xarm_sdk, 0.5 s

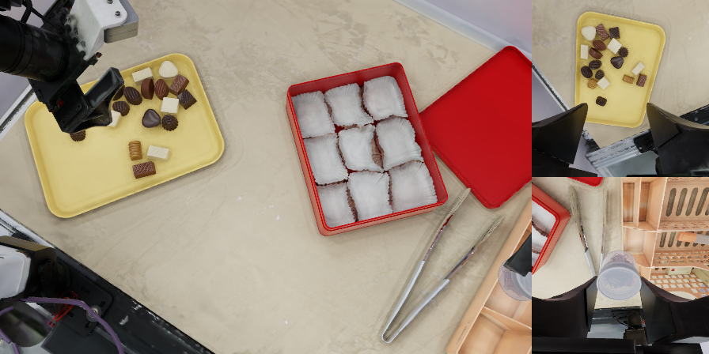R 357 -264 177, 29 -6 -96, -8 -100 4, 57. L 264 348 179, 43 -23 -88, -45 -89 1, 87. Camera 153 -2 751, 22 14 -96, 53 -85 0
right.set_servo_cartesian([357.1, -264.0, 176.7, 177.9, -17.0, -3.8])
right.set_gripper_position(558)
left.set_servo_cartesian([264.2, 348.1, 179.0, 179.2, -28.8, -26.4])
left.set_gripper_position(850)

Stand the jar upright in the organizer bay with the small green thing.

right.set_servo_cartesian([396.2, -325.0, 178.4, 179.8, -17.7, -3.0])
right.set_gripper_position(453)
left.set_servo_cartesian([264.0, 348.1, 178.9, 179.2, -28.8, -26.4])
